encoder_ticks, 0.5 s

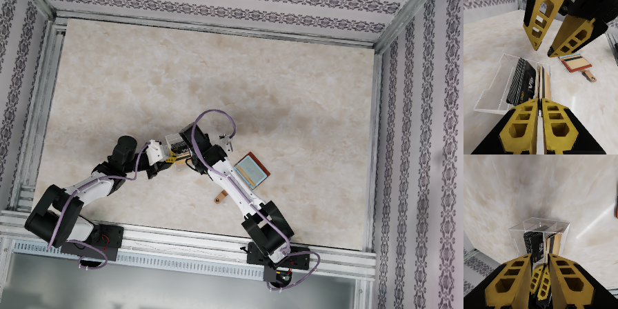R joints 43 104 77 -40 -2 110, 300 -7 99, 25 29 -92, -87 -36 -35, 20. L joints -22 90 27 25 39 18, 271 69 66, 30 -82 -49, -90 -41 12, 2. Camera 55 -150 1451, 18 2 -98, 11 -99 0
2534,3231,2928,1589,2024,3294,20,1801,3075,2352,2337,2489,2249,2

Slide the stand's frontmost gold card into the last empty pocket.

2534,3231,2928,1589,2024,3294,20,1811,3073,2370,2265,2525,2219,0
